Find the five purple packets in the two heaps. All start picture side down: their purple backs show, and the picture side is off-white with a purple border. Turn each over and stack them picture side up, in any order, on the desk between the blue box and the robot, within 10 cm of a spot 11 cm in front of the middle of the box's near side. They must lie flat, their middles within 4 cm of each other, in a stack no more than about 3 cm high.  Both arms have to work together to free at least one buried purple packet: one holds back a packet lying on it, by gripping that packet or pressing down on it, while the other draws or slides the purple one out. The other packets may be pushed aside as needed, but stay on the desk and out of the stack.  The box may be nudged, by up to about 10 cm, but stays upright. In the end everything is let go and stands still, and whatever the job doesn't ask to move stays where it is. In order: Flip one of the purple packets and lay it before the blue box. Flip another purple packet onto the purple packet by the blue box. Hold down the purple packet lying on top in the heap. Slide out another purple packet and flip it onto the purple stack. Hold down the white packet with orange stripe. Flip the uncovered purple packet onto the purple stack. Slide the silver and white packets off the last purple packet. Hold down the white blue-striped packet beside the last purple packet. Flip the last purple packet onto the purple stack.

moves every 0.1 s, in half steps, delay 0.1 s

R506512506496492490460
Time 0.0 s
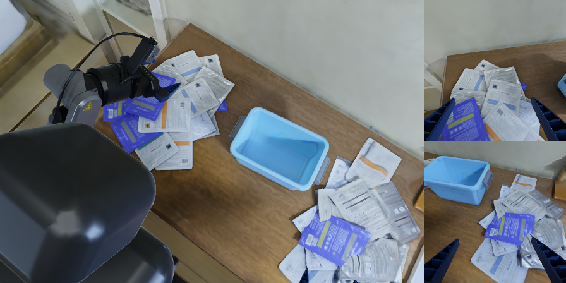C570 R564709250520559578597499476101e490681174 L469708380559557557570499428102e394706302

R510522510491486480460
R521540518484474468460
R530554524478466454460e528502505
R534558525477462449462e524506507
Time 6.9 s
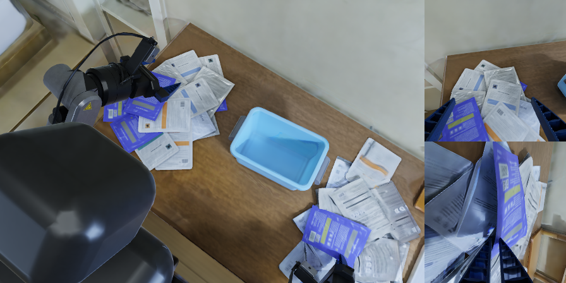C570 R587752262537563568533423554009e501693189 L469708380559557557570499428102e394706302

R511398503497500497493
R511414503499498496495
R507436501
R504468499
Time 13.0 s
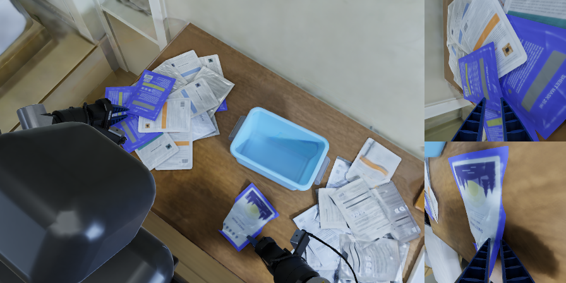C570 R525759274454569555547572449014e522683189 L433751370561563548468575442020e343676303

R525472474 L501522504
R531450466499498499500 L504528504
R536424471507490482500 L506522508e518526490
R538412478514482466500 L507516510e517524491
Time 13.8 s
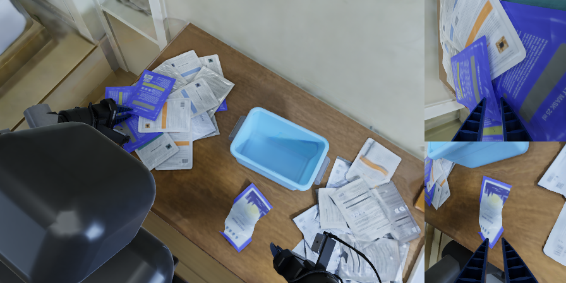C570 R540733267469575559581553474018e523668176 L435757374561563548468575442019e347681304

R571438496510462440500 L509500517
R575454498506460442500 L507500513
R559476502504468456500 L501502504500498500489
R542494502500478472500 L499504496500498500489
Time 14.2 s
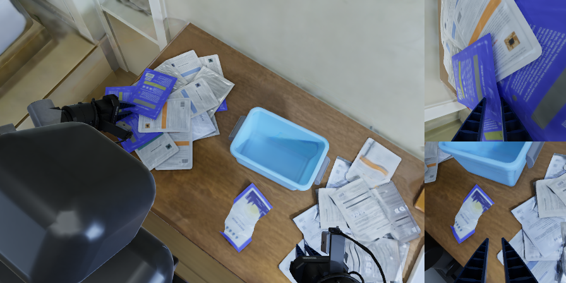C570 R554721266486580559599516503018e524662174 L436757377561563548468575443017e348681306

R521502501498490487500 L497504494500498500487
R506502503 L496502496500500500490
L499490499499500501491
L500480503499500501492
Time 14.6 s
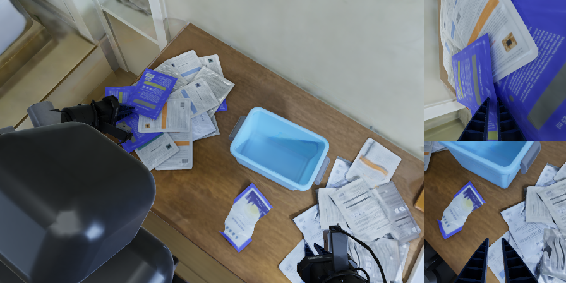C570 R558721267489581557599507509018e526662175 L436757376561563549468575442009e348681305

L503458508500500500492
L503444511
L506428514
L507420515500500500494
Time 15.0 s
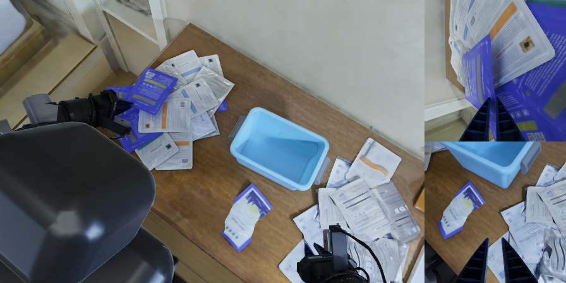C570 R558721267489581557599507509018e526662175 L436749378561563548468575442006e345677308

L509408520500500500495
L509404523
L507422518
L504444513
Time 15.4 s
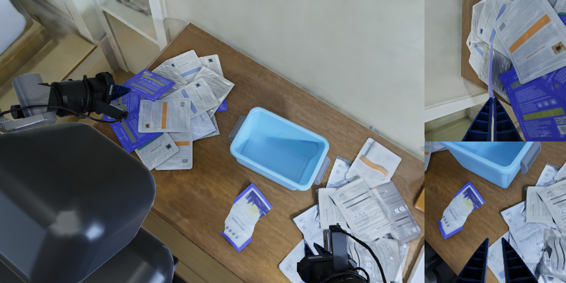C570 R558721267489581557599507509018e526662175 L438731381561564548468575441002e342669313

L503472506
L501490504e500504497
Le501508493
hold
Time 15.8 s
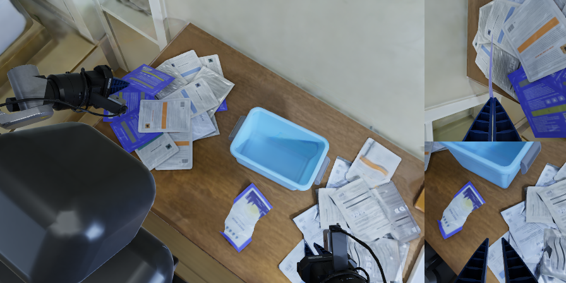C570 R558721267489581557599507509018e526662175 L438726382561564548468575442001e341666315

hold
hold
L507488487489496495500
L514480469473492490500
L523464447456486485500
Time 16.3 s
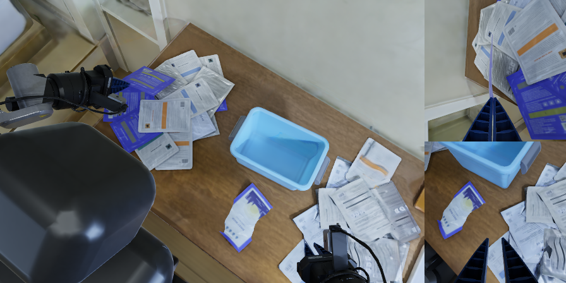C570 R558721267489581557599507509018e526662175 L439725380561565545472571436001e341666316

L532454433442482480500
L540448424437484478500
L540452424437484481500
L548458419436484483500
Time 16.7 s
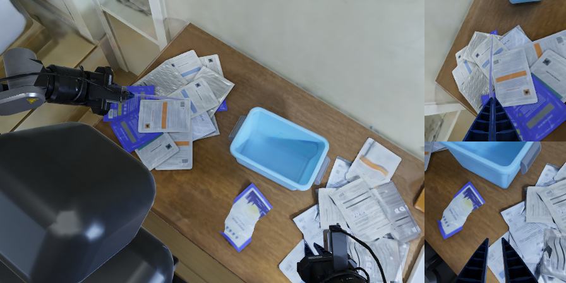C570 R558721267489581557599507509018e526662175 L445717365566571523490539408001e341660321

L554464413436484483500
L562472404435486484500
L569480400435488487500
L575486397438490490500
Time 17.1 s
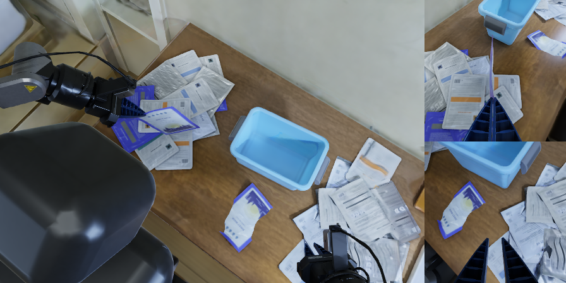C570 R558721267489581557599507509018e526662175 L457711346573568497505491401001e346662326

L579490396442490491500e553574512
L583498394448490497500e565584510
L588502396453490499500
L590508398459492502500
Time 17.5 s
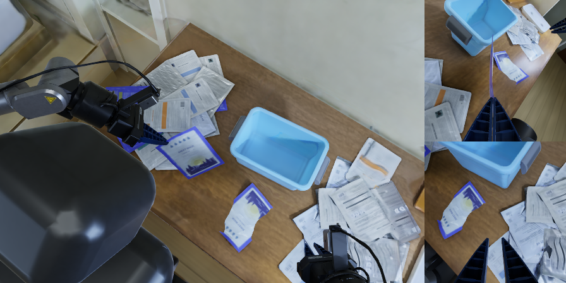C570 R558721267489581557599507509018e526662175 L473710326577560478514451414001e357676329

L592514397462492505500
L593520404469490509500
L595524405473490513500
L598530411478488514500
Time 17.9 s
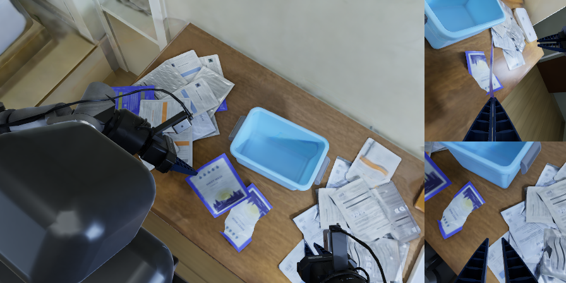C570 R558721267489581557599507509018e526662175 L492714307576558471525432431001e377692327

L598536417482488516500e628558440
L582544430487490516500e605542438
L570548442489490514500
L531560477494494509500
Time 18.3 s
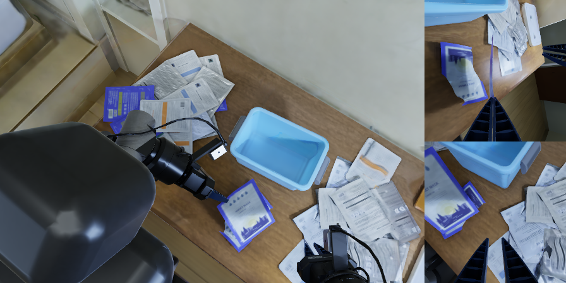C570 R558721267489581557599507509018e526662175 L510723293572563471539428443001e398702318

L497566503
L472582532
L461588543
L462596544
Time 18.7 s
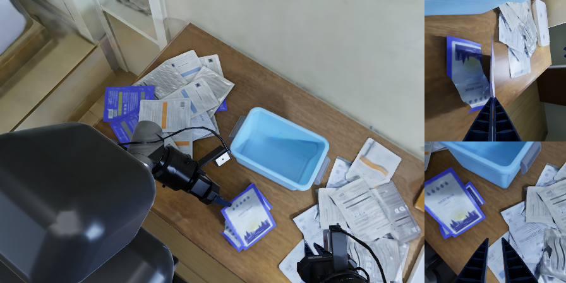C570 R558721267489581557599507509018e526662175 L510736295572563471540428444001e397703315

L465600539
L475586523
L480574514
L489550506
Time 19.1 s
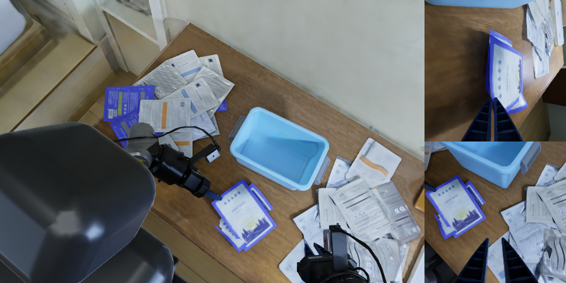C570 R558721267489581557599507509018e526662175 L505753302572563471541428444003e391702316

L490534502
L494516500499502501514
L496506499499502501507
L499498499500500500507
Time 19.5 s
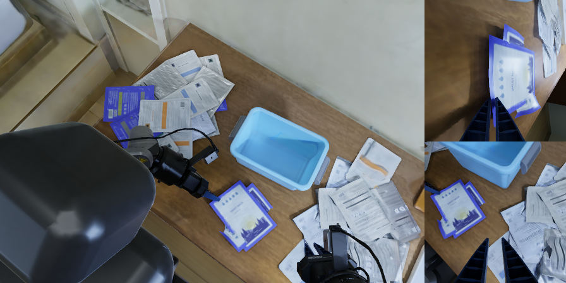C570 R558721267489581557599507509018e526662175 L504758302571564471542428445009e391702316

L500494497
hold
hold
hold
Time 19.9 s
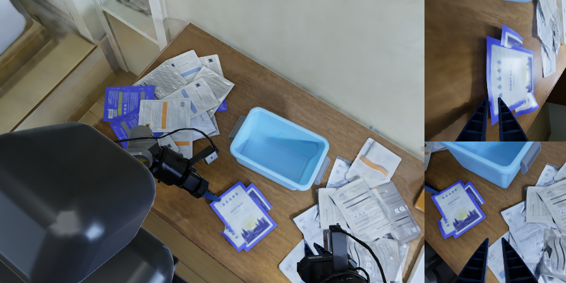C570 R558721267489581557599507509018e526662175 L504758302571564471542428445013e390702316

hold
R486494514499494499491 L493498507500500500506
R469488529499490499491 L487494516500500500506
R441476557497482497486 L478474529
R422470577496478499492 L472452537
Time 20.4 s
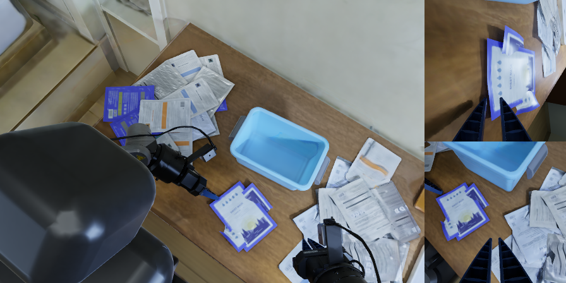C570 R554719271487582556599507513005e529661177 L502756304571564470542428445018e388701317

R411468589499472499500 L458442554496492501500
R409472588500472497500 L446442564492486503500
R406476588501474499500 L428458580489480503500
R404478588501474499500 L416470589486476503500
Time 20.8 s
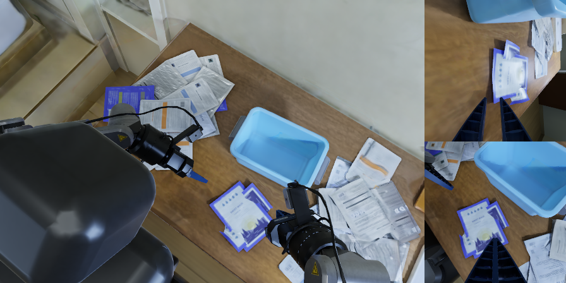C570 R536714288478583551596507529000e540659188 L492745315572563472546426451018e379696322

R401482585504474499500 L408480595486474503500
R398484585507474498500 L408482595489476503500e432466487
R395490585508476500500 L407488593489476503500e440468484
R394492584511476500500 L405494592489476503500
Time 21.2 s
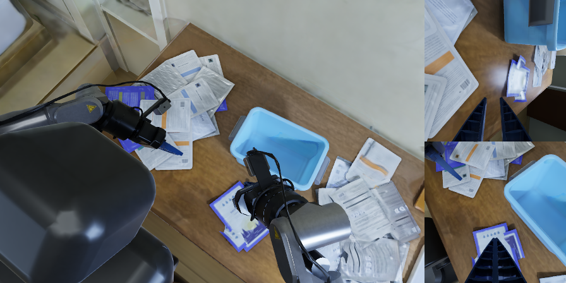C570 R517712304471582549590506544000e548664207 L474741334575562478555423468018e364688322

R391498581513476501500 L401500593490476504500
R394504578513476501500 L402500592493476504500
R392512574514476500500e477540589 L401504591494476503500
R391518572517476500500e469538581 L399508589494476503500
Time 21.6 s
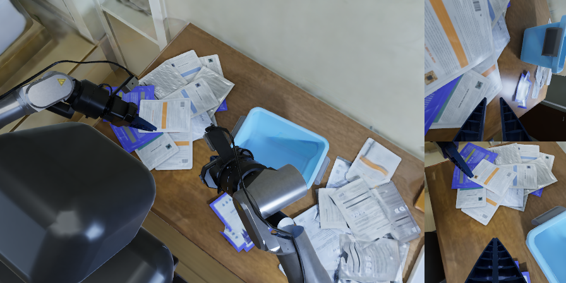C570 R496713321463578551582501558000e545675227 L454740352577563487560422482018e355682320

R392526568518476498500 L399514586496476504500e487496485
R393530567518478498500 L402516586497476503500e494502489
R395540562520478500500 L405520583497474500500
R395548559521478498500 L404526582497474500500
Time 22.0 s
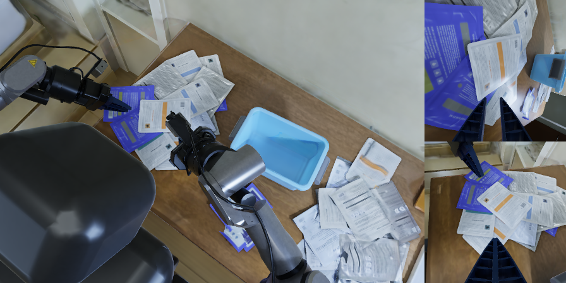C570 R476718336456571555571490569000e536683242 L434743370577564498564423495018e352680318

R399558555521478498500 L416530569497478500500
R398560554523476497500e427544532 L429528562500480500500
R407572547523478497500e425540525 L439528552500480500500
R407580541523480497500 L443530547499482499500
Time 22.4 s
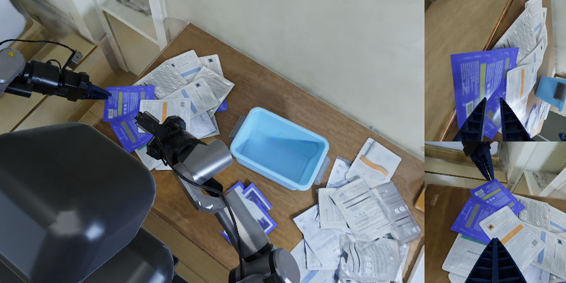C570 R456729348449562560558474577000e524691250 L417749384576565509565424505018e353680320

R416588535521482495500 L458522535500488497500
R416588535523480494500 L474514527500490497500
R441584526515486496500 L489506514
R461576518510492496500 L500500506
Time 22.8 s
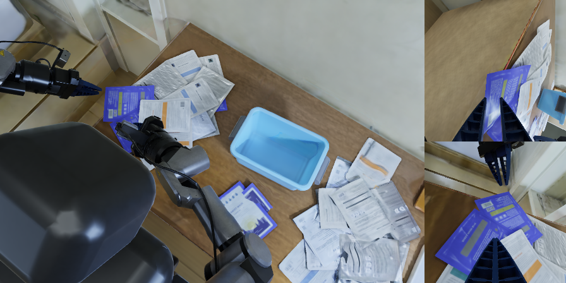C570 R439746356442553562546459578000e512695256 L408753390575564515563424511018e356681322

R483556509506496497500 L504498501
R492538500
R500518500
R497504500
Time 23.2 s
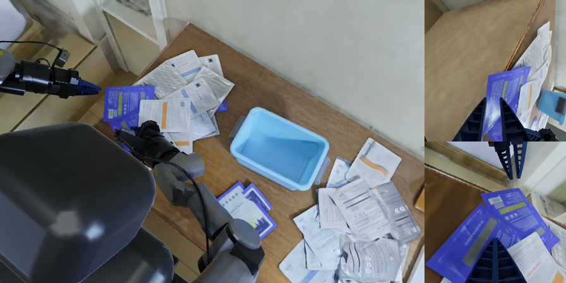C570 R436756358442552562544455578000e508694261 L408754390575564515563423512018e356681322

R497498500
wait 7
R499504501 L500506500
R499508504 L503510500
R500514503497500500500 L506520497499498501500
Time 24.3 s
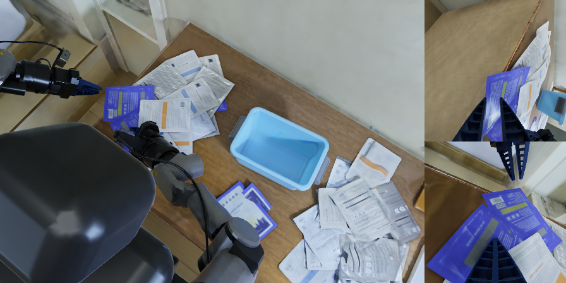C570 R435757358441551562544456578000e508693262 L409754391575564516563423511018e356682323

R501516504 L507528496
R503514503 L504528496499498501500
R503510500 L501522499
R503506500 L500516497
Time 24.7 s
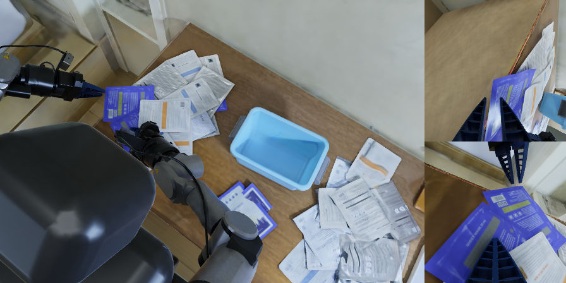C570 R435759359441552562544456578000e507692265 L410758391575564517563423512018e358683323

R503506500e506490511 L500512497
R503506500e506490511 L499506499
R506506497 L497504497
R507506498 L499504496
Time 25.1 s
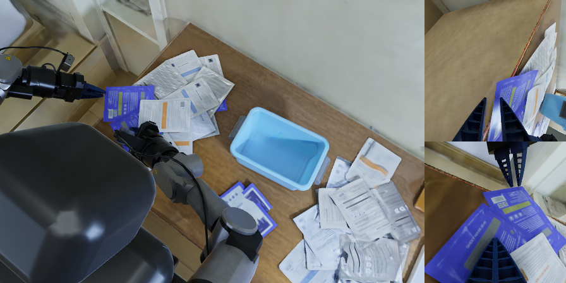C570 R434759359441552562544456578000e508691266 L410759391575564517563423512018e359684323

R506506500 L499504496
R504504499 L499504496
R504504499 L497502497
R504504499
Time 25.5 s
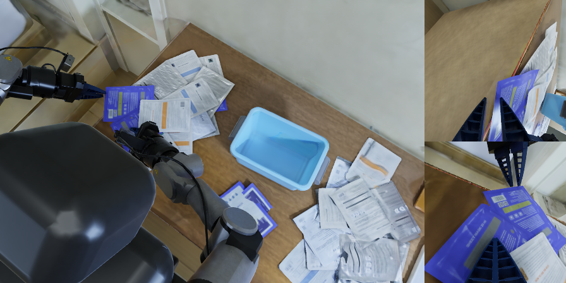C570 R435759359441552562544456578000e508691266 L410760390575564517563423512018e359684323

R503504500
R503504500
hold
hold
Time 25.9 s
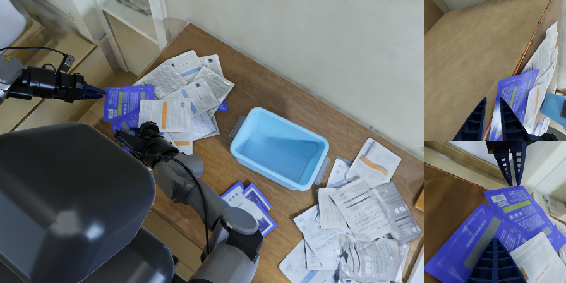C570 R435759359441552562544456579000e508690266 L410760390575564517563423512018e359684323

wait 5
L503500500
L506500500
L510500501
L514502503
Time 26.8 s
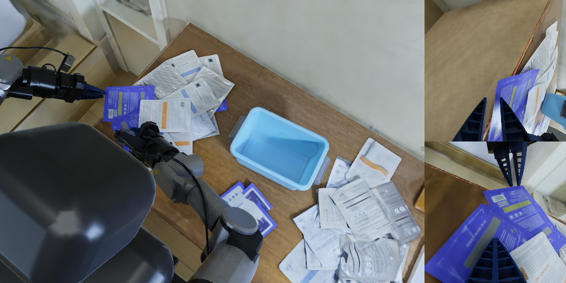C570 R435759359441552562544456579000e508690266 L411760390575564516563424512018e359684323

L521502504
L527500504
L524498504
L521500504
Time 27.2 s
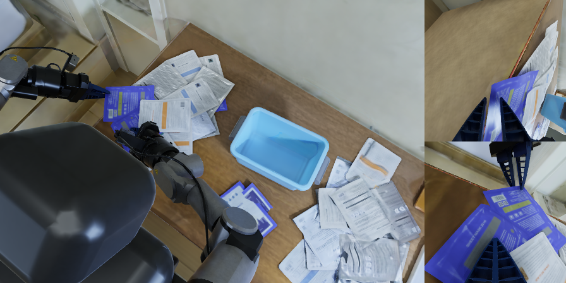C570 R435759359441552562544456579000e508690266 L414760391574565516563424513018e360685323

L511500503501500499490
L504500501501500499490
L500502500501500499484
L497504500500500500485
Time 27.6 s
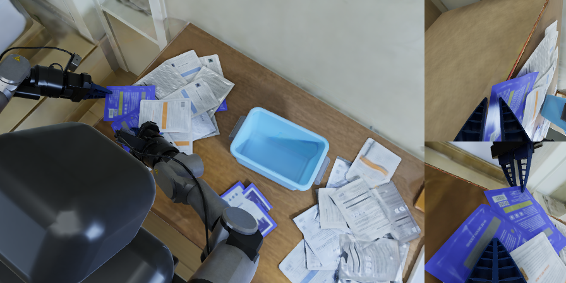C570 R435759359441552562544456578000e508690266 L415760391574565517564424512015e360685323

L490500502500500500486
L485494504500500500487
L466486515
L454480525
